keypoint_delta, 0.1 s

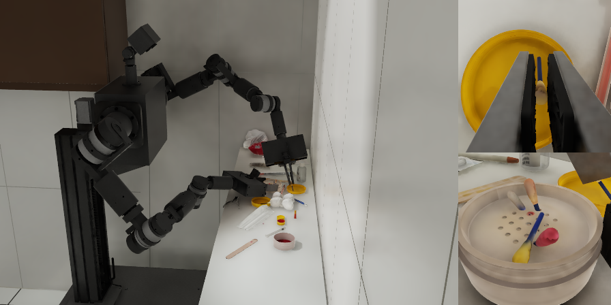R 145 775 1780, 80 26 54, 56 0 -83, 66. L 226 762 1782, 19 84 -51, -98 21 -2, 5. Camera 800, 0 34 94, 100 0 0

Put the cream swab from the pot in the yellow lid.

R500500500504500494496500506 L501505504504500501495503501
